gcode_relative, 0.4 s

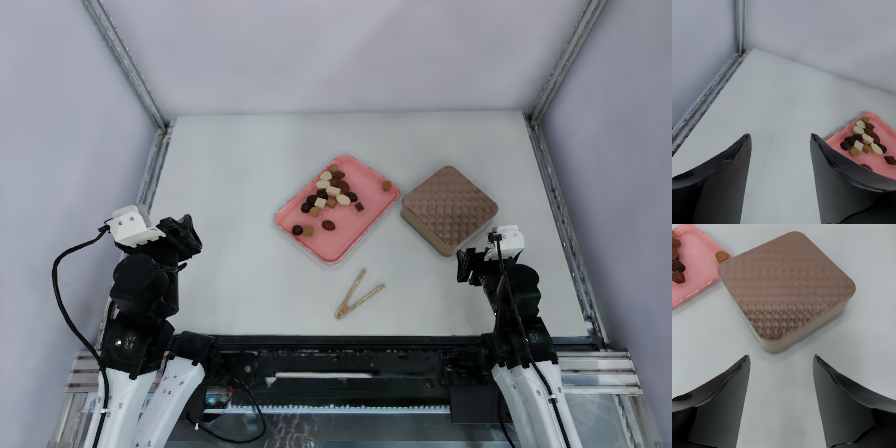R 226 -284 141, 96 10 -25, 10 -100 0, 54. L 214 327 303, 97 23 -5, 23 -95 21, 53. Camera -171 -3 957, 50 3 -87, 0 -100 -3

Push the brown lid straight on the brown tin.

M2
